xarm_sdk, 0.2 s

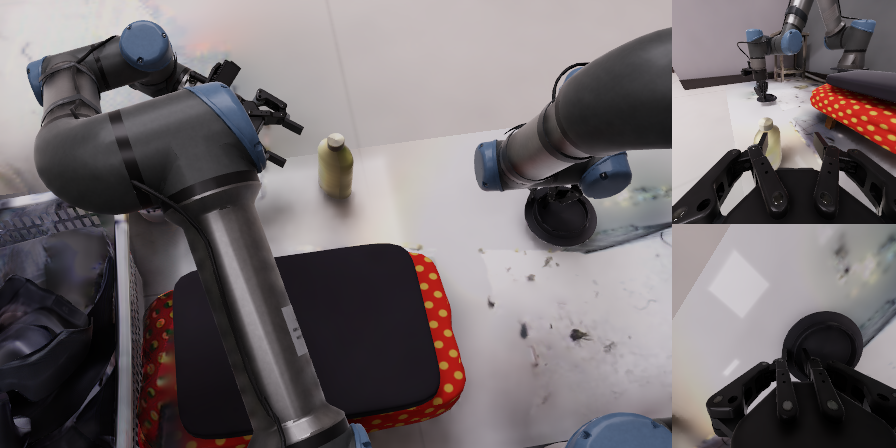R 550 -392 46, 0 0 -100, -71 -71 0, 26. L 654 56 164, -49 -82 -30, -86 51 0, 70. Camera -125 100 1213, 50 -8 -86, -16 -99 0
right.set_servo_cartesian([549.9, -391.7, 45.8, 179.9, 0.1, -45.0])
right.set_gripper_position(250)
left.set_servo_cartesian([654.2, 56.0, 164.3, -179.9, -72.7, -120.9])
left.set_gripper_position(684)

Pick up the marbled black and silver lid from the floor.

right.set_servo_cartesian([549.9, -391.8, 45.8, 179.9, 0.1, -45.0])
right.set_gripper_position(2)
left.set_servo_cartesian([648.1, 55.1, 181.6, -178.5, -74.8, -122.2])
left.set_gripper_position(683)
